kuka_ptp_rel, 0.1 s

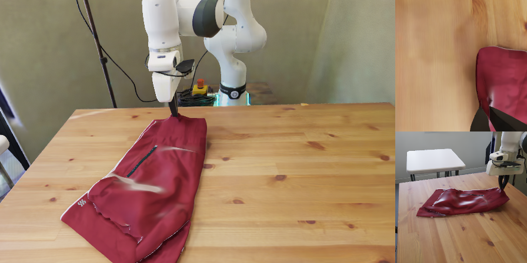R joints -4 -13 -28 -139 -3 129 -68, 403 -242 77, 5 5 -100, 99 -12 4, 9. Camera 1100 -178 488, -82 0 -57, 3 100 -4

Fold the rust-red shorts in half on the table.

PTP_REL {A1 0.17, A2 1.37, A3 -0.83, A4 3.76, A5 2.91, A6 -2.08, A7 -0.73}
GRIP(0.0)
